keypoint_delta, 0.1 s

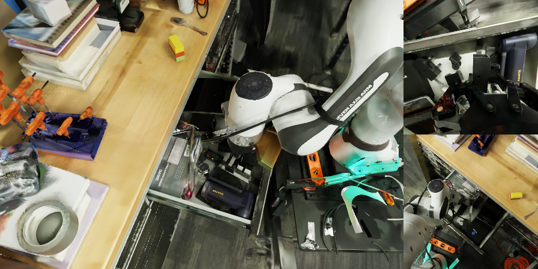R 105 747 353, 1 100 1, -48 1 -87, 56. Camera 1037, 0 86 51, 100 0 0

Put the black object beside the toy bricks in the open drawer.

R497536500479501465517500534
